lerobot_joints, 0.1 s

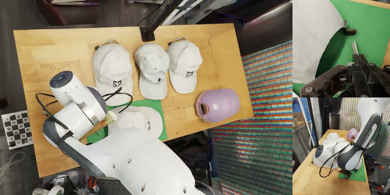R joints 6 29 25 -121 -25 111 11, 380 173 24, -35 -46 -81, -64 75 -14, 3. Camera 383 292 886, 19 -35 -92, 15 -91 38
{"j1.pos": 6.3, "j2.pos": 29.4, "j3.pos": 25.3, "j4.pos": -120.9, "j5.pos": -25.3, "j6.pos": 111.2, "j7.pos": 11.0, "grip.pos": 4}

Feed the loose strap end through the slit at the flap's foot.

{"j1.pos": 5.2, "j2.pos": 27.2, "j3.pos": 24.8, "j4.pos": -123.5, "j5.pos": -25.9, "j6.pos": 112.5, "j7.pos": 9.4, "grip.pos": 0}
